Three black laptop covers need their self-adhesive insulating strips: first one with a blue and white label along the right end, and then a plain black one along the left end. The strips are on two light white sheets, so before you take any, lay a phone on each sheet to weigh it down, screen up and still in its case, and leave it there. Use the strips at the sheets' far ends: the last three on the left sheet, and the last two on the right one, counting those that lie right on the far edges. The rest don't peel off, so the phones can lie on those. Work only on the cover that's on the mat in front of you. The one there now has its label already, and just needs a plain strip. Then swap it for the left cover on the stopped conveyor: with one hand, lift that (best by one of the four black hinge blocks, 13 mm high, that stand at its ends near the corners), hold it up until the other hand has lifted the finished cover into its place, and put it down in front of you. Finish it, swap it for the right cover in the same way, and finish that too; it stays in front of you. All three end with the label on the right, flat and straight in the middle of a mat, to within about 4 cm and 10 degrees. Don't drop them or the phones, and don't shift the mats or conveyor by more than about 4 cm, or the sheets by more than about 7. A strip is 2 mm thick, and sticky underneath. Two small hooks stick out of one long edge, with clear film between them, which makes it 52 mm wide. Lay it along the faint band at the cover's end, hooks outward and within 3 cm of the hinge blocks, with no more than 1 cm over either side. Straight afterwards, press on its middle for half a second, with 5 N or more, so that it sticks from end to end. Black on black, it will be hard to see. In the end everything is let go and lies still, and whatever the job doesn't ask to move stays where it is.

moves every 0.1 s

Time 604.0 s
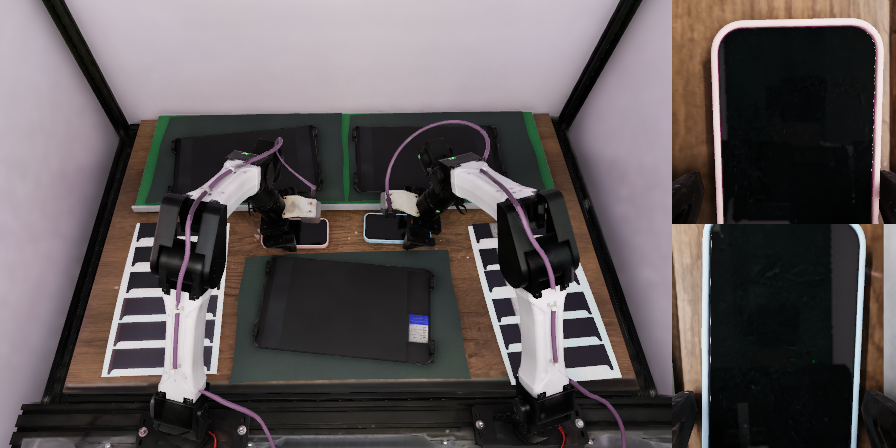C557 R535736396463593505503496600087 L473737394536593500500500400088

R506521485493500496476 L497506497498500502477
R506521485493500496476 L497506497498500502477
R506522482492500496484 L497506496498500503485
R507522478490499496489 L498506496498500503490
R507522478490499496489 L498506496498500503490
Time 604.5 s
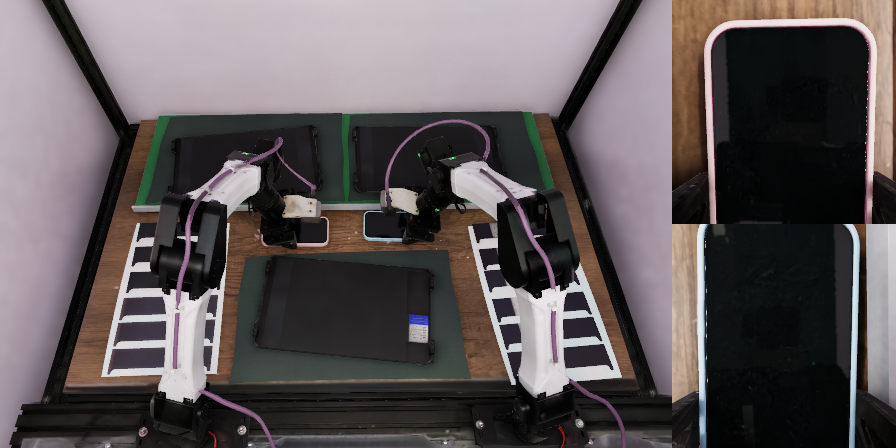C557 R535736398463592507503493600076 L473737394536593500500500400076

R507522478490499496489 L497506496498500503490
R506516478490499496490 L497500496498500503490
R506510478490499496490 L497495496498500503490
R507495478490499496490 L497480496498500503490
R507480479490500496490 L497465497498500503490
R508463478490500496490 L493450497498498503490
R507447479491500497490 L491437499500496501490
R518443477492505499490 L478438497503490500490
R529444473492509500490 L463443492503483500490
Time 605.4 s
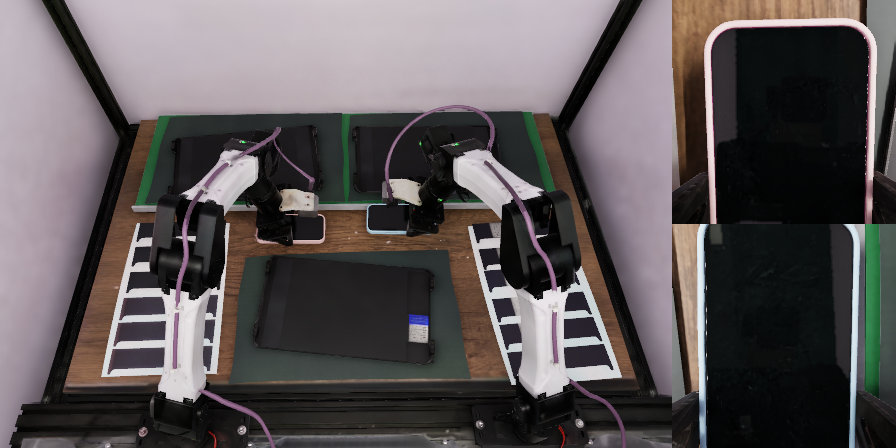C557 R538727398467594507505494600076 L469730392533594496504494400076

R551456466492518501490 L443449484504473501490
R569471462491526501490 L431455478505467501490
R579488451489532501490 L428462471507462502490
R578495450490535501490 L429467472509460502490
R570497447493536502490 L434471469510459502490
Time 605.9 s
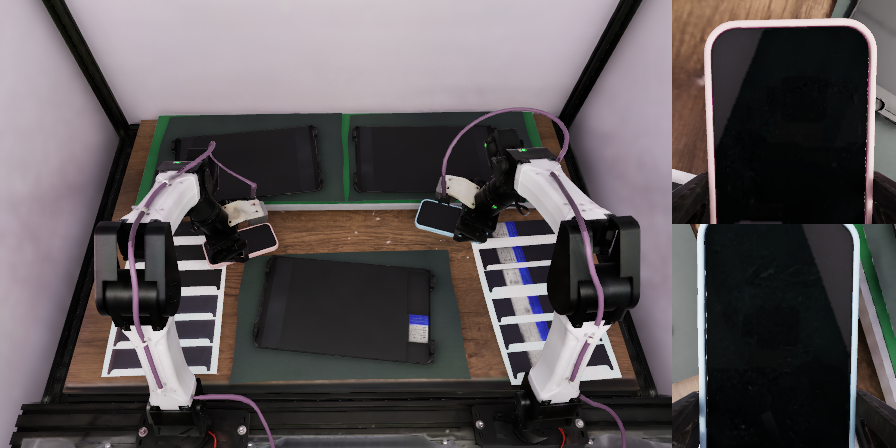C557 R566719388472595515538497592076 L443725377529596504544490411076

R564495446495536503490 L437473467510458503490
R559495440497537503490 L442475461510457503490
R555496438497539504490 L446476457510456503490
R548499432497540504490 L452478453510456503490
R543501429496541505490 L456479452510455503490
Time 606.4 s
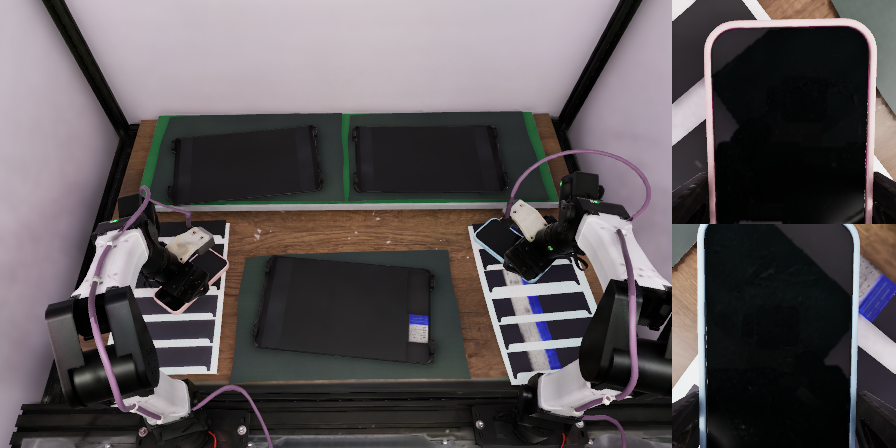C557 R591718367483594529578495563076 L422723355520596519584494446076

R534502426496541506490 L462482451509456503490
R528504425496541506490 L467484450508456503490
R518510432496537507490 L474490456507460503490
R509517437494533508490 L480497461506464502490
R499527452493523509490 L487506473504474502490
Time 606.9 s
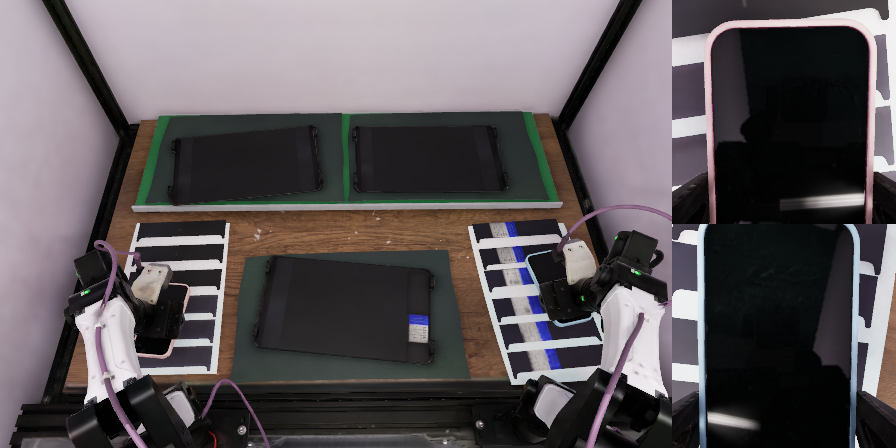C557 R605718345500592540598492518076 L412723335505595530600497493076

R493535464492515509490 L491513484503482502490
R489532476492508509490 L493511497504490503490
R490526486494504507490 L491505506506494504490
R492515492497502506490 L488495512507496505490
R493510494497502505490 L487489513508497506490
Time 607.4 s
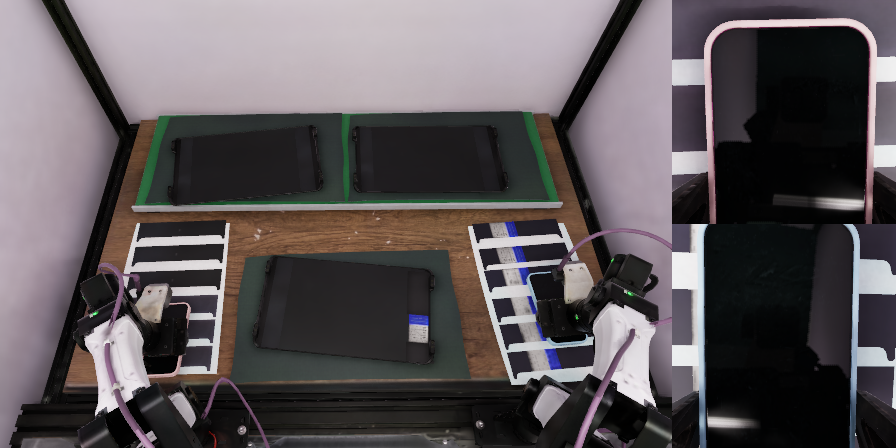C557 R605726340501593536599495510076 L413731330504596528600495503076

R491509492496501506490 L488488512507497505490
R490508491496501506490 L490488510506497505490
R490509490495501507490 L491488509506498504490
R489509489495501507490 L492489509505498504490
R489508490495501507490 L492489508505498504490
